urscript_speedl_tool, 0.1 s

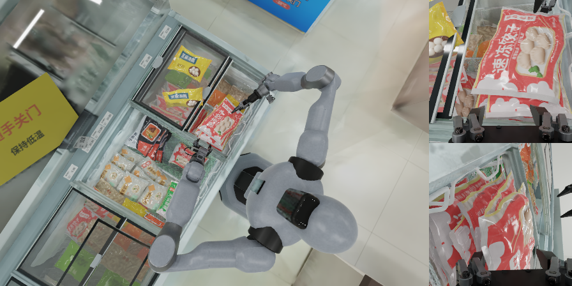R 138 1280 316, -78 31 -55, -26 -95 -17, 71. L -38 1206 127, 15 81 56, 89 14 -44, 65. Camera 1627, 2 99 10, 100 -2 0

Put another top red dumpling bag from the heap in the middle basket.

speedl(in_tool([0.000, 0.000, 0.000, 0.00, 0.00, 0.00]), a=5) # right
rq_move(56) # right
speedl(in_tool([-0.051, -0.099, -0.143, 0.34, -0.11, 0.70]), a=5) # left
rq_move(42) # left
